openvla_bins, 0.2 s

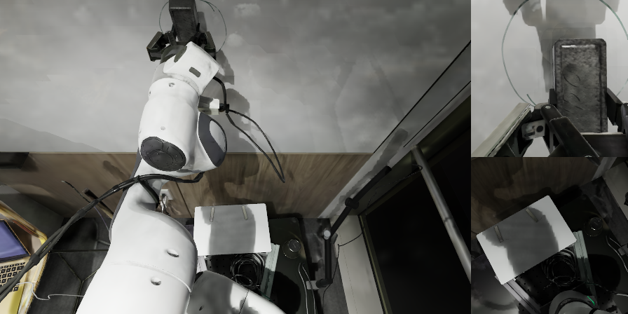R -111 -290 569, -1 -84 54, -100 0 -1, 51. Camera 1054, 0 -54 -84

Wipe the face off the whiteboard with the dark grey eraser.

128 126 122 128 128 128 31
